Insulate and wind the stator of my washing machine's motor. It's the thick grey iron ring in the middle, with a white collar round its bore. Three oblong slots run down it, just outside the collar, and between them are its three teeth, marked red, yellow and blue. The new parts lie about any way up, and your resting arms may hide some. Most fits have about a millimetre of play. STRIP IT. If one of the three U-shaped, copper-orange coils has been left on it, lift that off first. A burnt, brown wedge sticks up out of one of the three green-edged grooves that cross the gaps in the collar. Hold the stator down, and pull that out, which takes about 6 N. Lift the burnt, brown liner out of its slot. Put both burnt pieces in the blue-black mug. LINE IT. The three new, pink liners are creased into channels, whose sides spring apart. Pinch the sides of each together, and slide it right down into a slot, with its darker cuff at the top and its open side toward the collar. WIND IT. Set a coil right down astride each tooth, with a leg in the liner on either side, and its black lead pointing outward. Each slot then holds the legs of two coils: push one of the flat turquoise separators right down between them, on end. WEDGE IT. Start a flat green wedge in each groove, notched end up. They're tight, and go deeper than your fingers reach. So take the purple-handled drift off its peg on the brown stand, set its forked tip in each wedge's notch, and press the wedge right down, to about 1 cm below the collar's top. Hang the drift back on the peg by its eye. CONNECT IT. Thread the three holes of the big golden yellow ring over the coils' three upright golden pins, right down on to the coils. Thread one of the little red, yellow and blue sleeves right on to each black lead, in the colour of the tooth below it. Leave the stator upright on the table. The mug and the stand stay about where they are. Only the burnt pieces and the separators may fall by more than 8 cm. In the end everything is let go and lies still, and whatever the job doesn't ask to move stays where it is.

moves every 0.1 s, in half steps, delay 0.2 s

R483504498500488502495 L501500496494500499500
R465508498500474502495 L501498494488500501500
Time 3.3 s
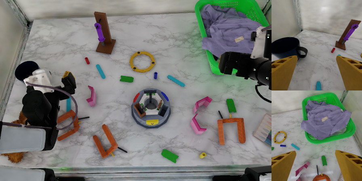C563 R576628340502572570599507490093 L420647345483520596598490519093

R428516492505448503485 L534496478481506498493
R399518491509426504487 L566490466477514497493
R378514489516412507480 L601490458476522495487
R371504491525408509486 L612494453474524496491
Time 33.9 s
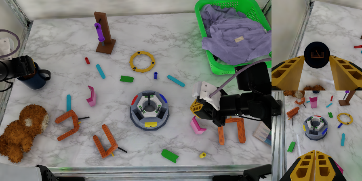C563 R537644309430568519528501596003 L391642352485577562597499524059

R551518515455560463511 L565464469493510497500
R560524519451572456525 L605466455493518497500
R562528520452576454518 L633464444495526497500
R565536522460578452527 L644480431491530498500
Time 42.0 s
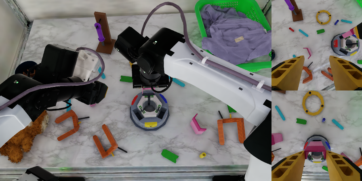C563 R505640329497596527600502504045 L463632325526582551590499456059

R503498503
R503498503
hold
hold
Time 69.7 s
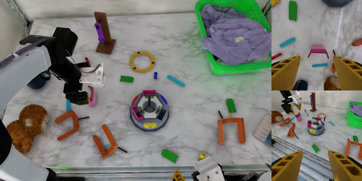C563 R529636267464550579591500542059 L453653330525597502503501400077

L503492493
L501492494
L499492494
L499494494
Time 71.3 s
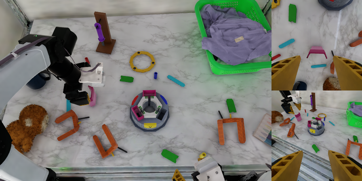C563 R529636267464550579591500542059 L453653329526596500502499400077

L501530504502506501500
L502524510504506501500
L502524510504506501500
L502524508502506501500
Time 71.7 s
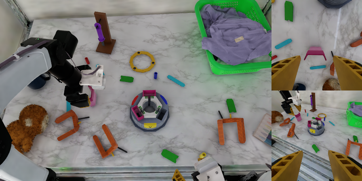C563 R529636267464550579591500542059 L453655328526597499502498400077

L501524506502506501500
L501522504
L501518504
L501512504
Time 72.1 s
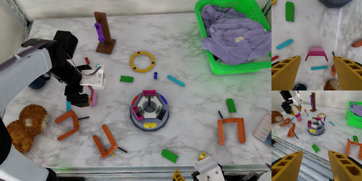C563 R529636267464550579591500542059 L453656328526596500501500400077

L500506502
hold
hold
hold
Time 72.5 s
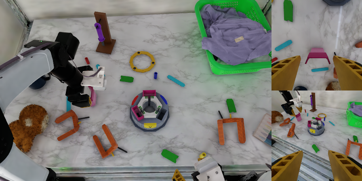C563 R529636267464550579591500542059 L453658329526596500500500400077

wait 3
L500500498500500500460
L500500498500500500460
L500498498500500500460
L500498498500500500460
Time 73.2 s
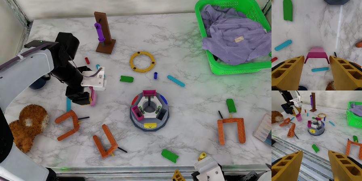C563 R529636267464550579591500542059 L453658329526597500500500400045

L500498498500500500460
L500498498500500500460
hold
hold
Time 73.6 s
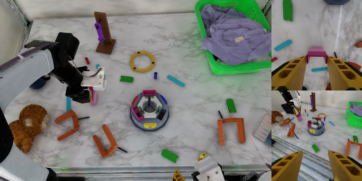C563 R529636267464550579591500542059 L453658329526597500500500400045

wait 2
L498482492496500501490
L497468486494500501490
L497440486494500501490
L497414488
L518400496501502498490
L533400490503504497490
L573414471501510496490
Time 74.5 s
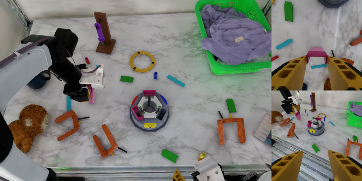C563 R529636267464550579591500542059 L453651329525597498500498400045

L608426454499514494490
L627434444499516494490
L631434447498516492490
L628440452498518492490
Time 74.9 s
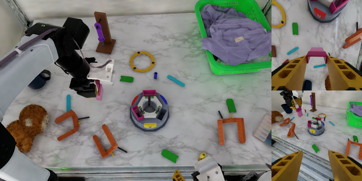C563 R529636267464550579591500542059 L468642325526597497487500401045

L629448454498520492490
L631472453493524496490
L634490450489526498490
L637494452491526498490
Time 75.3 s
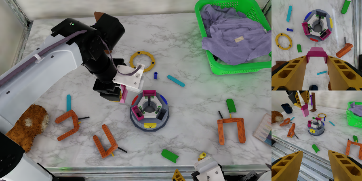C563 R529636267464550579591500542059 L490634318528596496471505404045

L637492454493526497490
L612498460495520497490
L587508469493514497490
L542522478492504500490
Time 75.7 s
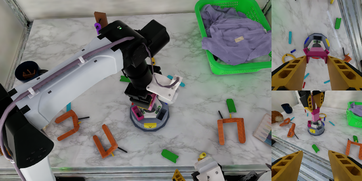C563 R529636267464550579591500542059 L512635311528596491454505411045

L522526489492498500490
L511516493493496497490
L512510497495496497490
L515502501497496495490
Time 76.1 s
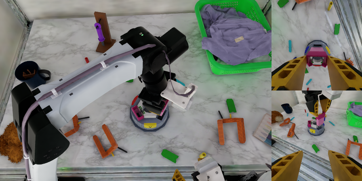C563 R529636267464550579591500542059 L515639308524596488451501413045

L516498500497496495490
L516498500497496495490
L516498500497496495490
L516498500497498495490
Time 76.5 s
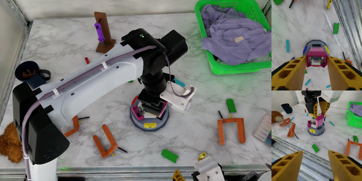C563 R529636267464550579591500542059 L515639308524596487451501413045

L515498501499498494490
L513498501
L511496502
L506496501
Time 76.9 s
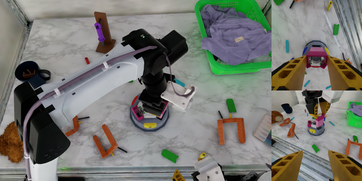C563 R529636267464550579591500542059 L516639308525596486453500412045

L504498499
hold
hold
hold
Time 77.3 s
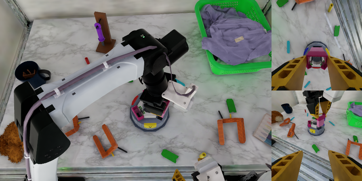C563 R529636267464550579591500542059 L517639308527595487453501412045

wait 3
L497504503
L495508503
L495520503
L490530502
L486536501
L484530504
L488516503
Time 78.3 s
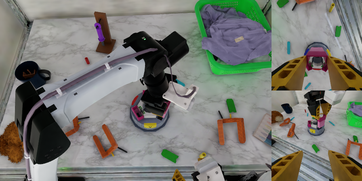C563 R529636267464550579591500542059 L517642308527595487453501412045

L490508502
L488504501
L487504499
L485504499
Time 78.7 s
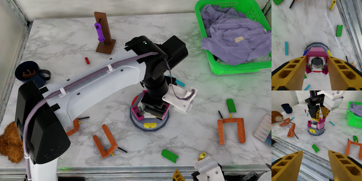C563 R529636267464550579591500542059 L518644309527595487453502412045

L485504497
L487500499
L490494502
L490494502
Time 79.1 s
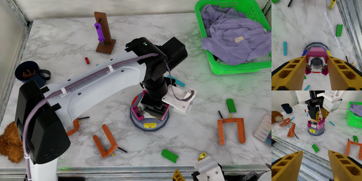C563 R529636267464550579591500542059 L517645308526595486453500412045

L490494502
L492494502
L497494503
L499494502
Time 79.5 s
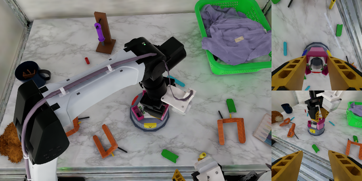C563 R529636267464550579591500542059 L516645308527595486452501412045

L499494502
L499494502
L499496502
hold
hold
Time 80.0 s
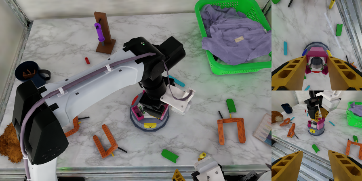C563 R529636267464550579591500542059 L516645308527595486452501412045

hold
hold
L500504502499500502490
L500510502
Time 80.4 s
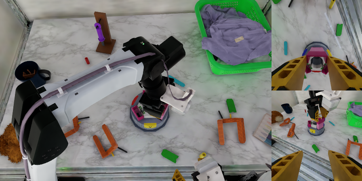C563 R529636267464550579591500542059 L516645308527595487452501412045

L499514502497500505490
L499520502497500507490
L500520502497500507490
L500518500497500505490
L500518500497500505490
L500518500497500505490
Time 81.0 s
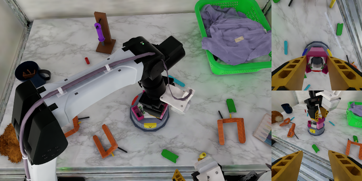C563 R529636267464550579591500542059 L516645309527595487452502412045

L500518500497500505490
L500518500497500505490
L500518500497500505490
L500518500497500505490
L500518500497500505490
L500516500
L500508500
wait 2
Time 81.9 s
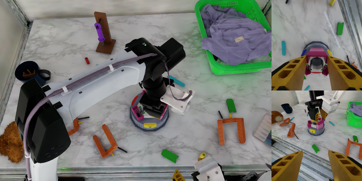C563 R529636267464550579591500542059 L516647309525596486452499412045

hold
L505506503501500498490
L510516506503502493490
L510536506503502493490
L507554503501502494490
L502556500499502496490
L500550500
